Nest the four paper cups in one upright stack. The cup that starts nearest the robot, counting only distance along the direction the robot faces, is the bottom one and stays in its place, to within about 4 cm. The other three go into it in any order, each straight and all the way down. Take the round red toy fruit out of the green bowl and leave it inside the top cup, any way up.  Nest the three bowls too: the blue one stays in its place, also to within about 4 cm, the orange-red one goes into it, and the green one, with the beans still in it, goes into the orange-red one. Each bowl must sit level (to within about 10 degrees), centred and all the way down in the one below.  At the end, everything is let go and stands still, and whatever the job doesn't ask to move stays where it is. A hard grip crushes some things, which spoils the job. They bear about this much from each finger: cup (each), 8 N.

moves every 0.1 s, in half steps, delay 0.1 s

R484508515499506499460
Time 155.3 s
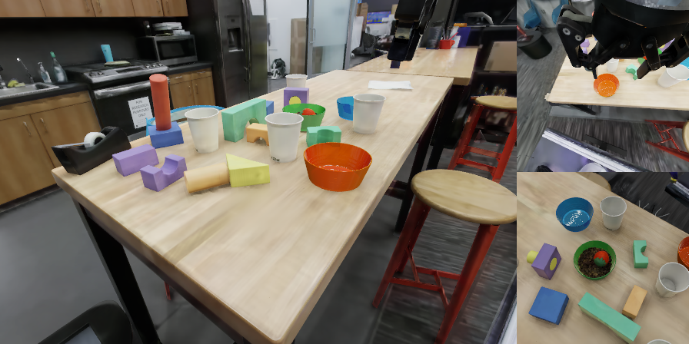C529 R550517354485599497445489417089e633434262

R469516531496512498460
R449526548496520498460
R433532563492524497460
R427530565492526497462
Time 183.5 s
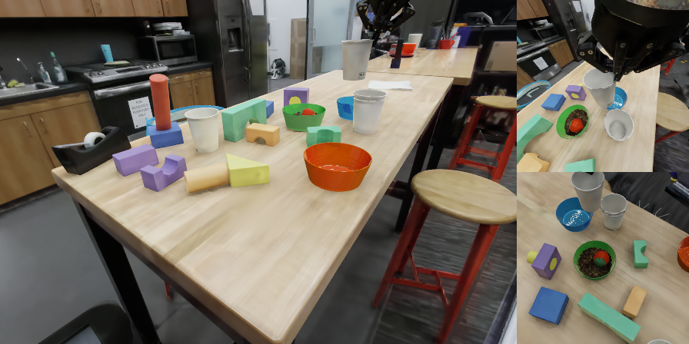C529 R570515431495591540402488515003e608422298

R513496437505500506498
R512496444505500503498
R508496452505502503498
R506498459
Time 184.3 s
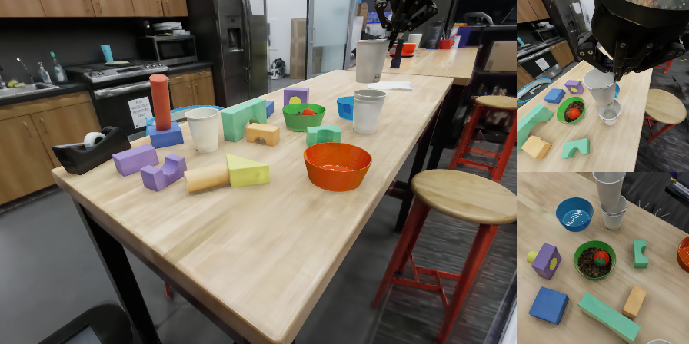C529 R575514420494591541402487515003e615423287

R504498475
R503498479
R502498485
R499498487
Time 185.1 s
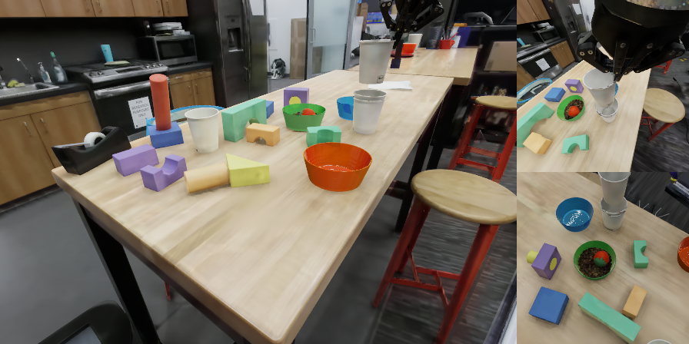C529 R575514417493591541402486515003e617424283

R499498496
hold
hold
R498500504
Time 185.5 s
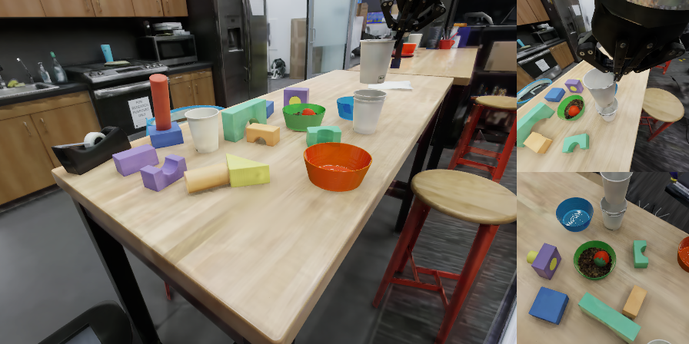C529 R575514416494591542402486516003e617424282

R498500504
hold
hold
hold
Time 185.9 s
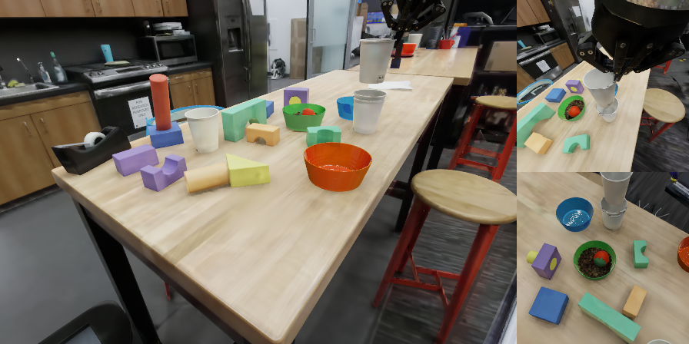C529 R575514416493590543402485516003e617424282

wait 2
R500532503
R501562501
R504586502
R504582502
R505574503
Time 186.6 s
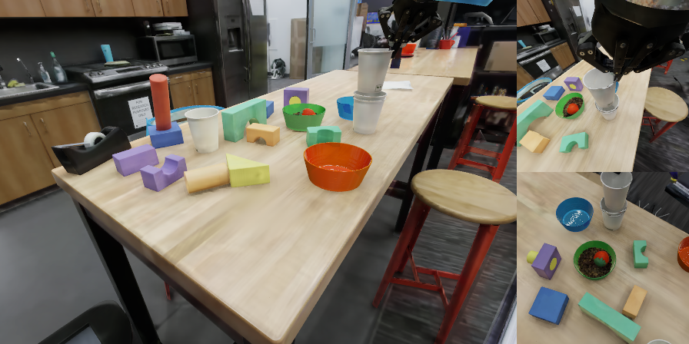C529 R575521415493590543402485515003e615423284

R505562506
R505552506
R505546506
R507538505
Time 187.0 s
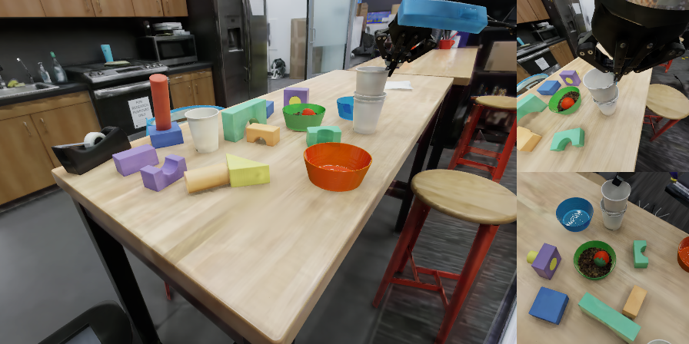C529 R575530415493590542402485515003e612422289

R507532505
R507526505
R507524505
R504524504
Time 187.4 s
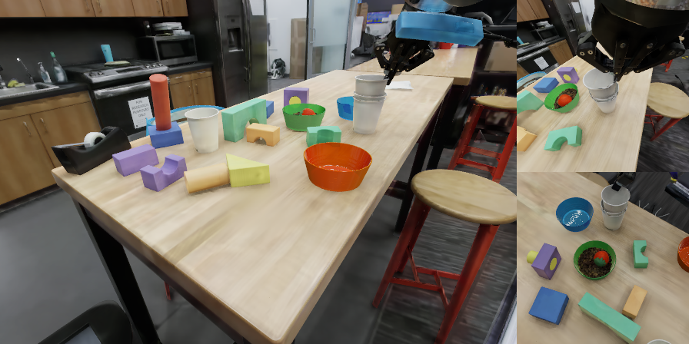C529 R575534415493590542402485515003e610422292

R505524503
R505520503
R505514503
R505508503
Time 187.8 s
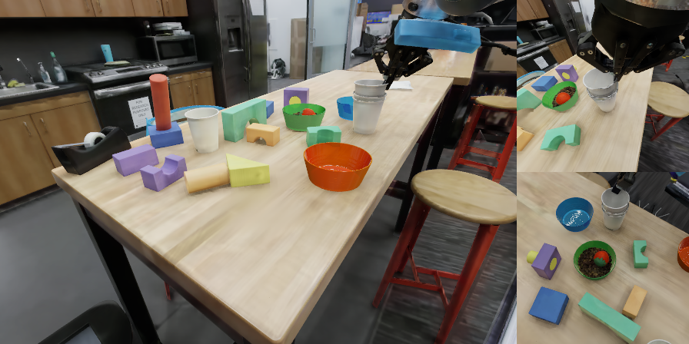C529 R575537415493590542402485515003e609422294

R504504504
R505502503
R504502504
R503502503
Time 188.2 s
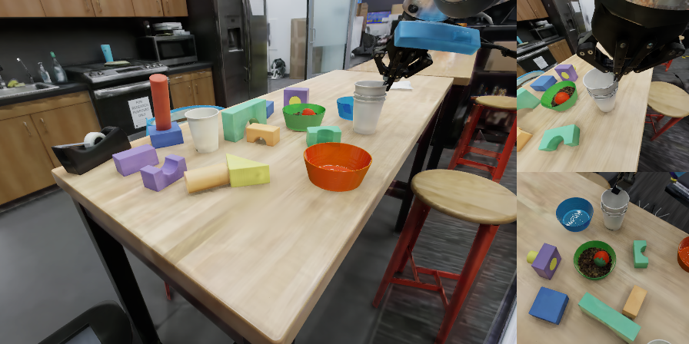C529 R576538415493590542402485515003e609422295

hold
hold
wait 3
R499498501500500500520
R499498501500500500520
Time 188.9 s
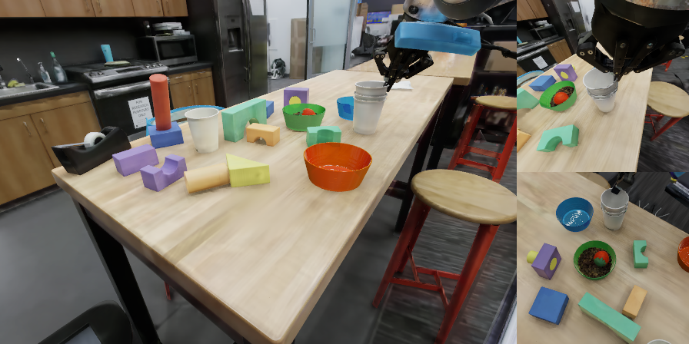C529 R576538415493590542402485516004e609422295

R499498501500500500518
R499498501500498500508
hold
hold
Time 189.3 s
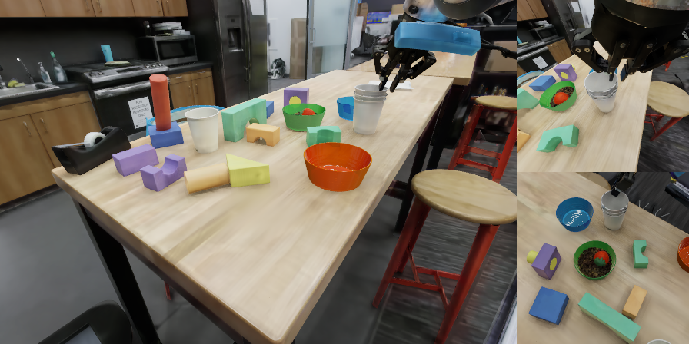C529 R576538416493590542402485516023e609422295

hold
hold
hold
hold
